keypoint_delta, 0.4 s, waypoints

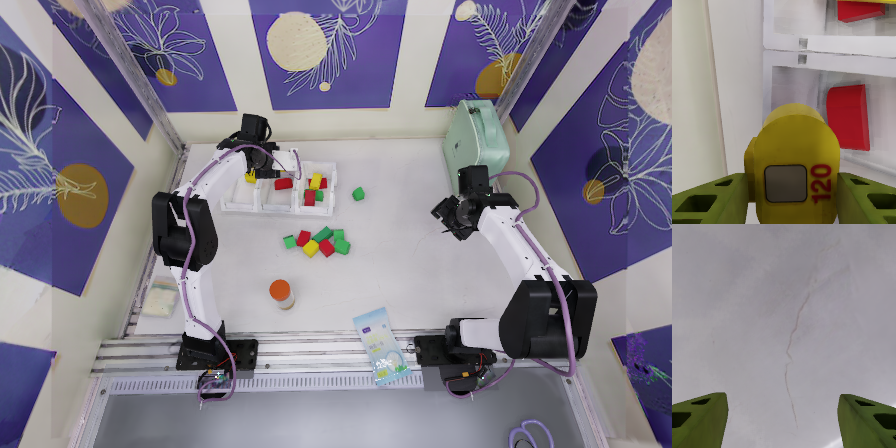R 298 729 434, 0 91 41, 70 29 -65, 50. L -195 716 640, 18 80 57, 0 58 -82, 38. Camera 853, -1 86 51, 100 1 0

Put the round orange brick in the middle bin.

R501500501496499501502501495 L502560511500497502502511485
